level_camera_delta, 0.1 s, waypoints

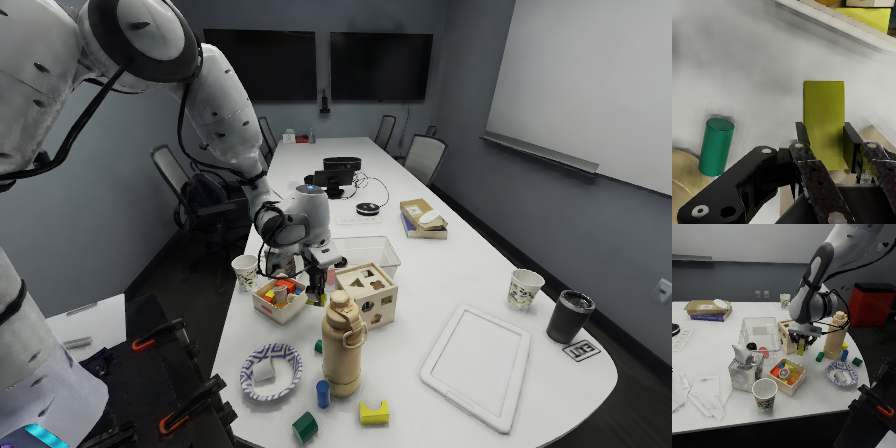R -51 564 606, 2 100 1, 24 -1 97, 29. Camera 657, 0 46 89, 100 0 0

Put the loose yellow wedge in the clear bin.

R494492494500501501471
